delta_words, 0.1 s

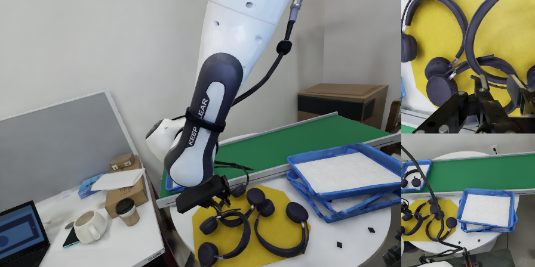R -38 456 426, 34 94 6, -94 34 -4, 30. Camera 599, -10 40 91, 97 24 0

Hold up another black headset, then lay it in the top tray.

R right 23 up 9 near 23 tipnear 1 cw 5 tipright 1 close 1
